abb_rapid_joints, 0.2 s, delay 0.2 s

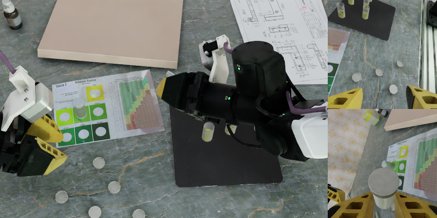R joints 35 89 37 28 -26 49, 301 -7 134, 42 83 -37, 29 -51 -81, 19. L joints 2 69 44 -57 55 62, 191 161 144, 5 -82 -57, -93 -24 27, 44. Camera -112 2 711, 55 -1 -83, 0 -100 1
T_ROB_R: MoveAbsJ [34.6,88.6,36.9,27.6,-26.3,49.4], vmax, fine, tool0;
T_ROB_R: g_MoveTo 19.3;
T_ROB_L: MoveAbsJ [2.2,69.0,43.8,-57.1,54.8,61.8], vmax, fine, tool0;
T_ROB_L: g_MoveTo 43.5;

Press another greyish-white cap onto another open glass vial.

T_ROB_R: MoveAbsJ [34.9,88.7,36.5,29.2,-25.7,-9.4], vmax, fine, tool0;
T_ROB_R: g_MoveTo 0.0;
T_ROB_L: MoveAbsJ [4.1,62.9,33.6,-50.5,47.5,71.5], vmax, fine, tool0;
T_ROB_L: g_MoveTo 43.1;
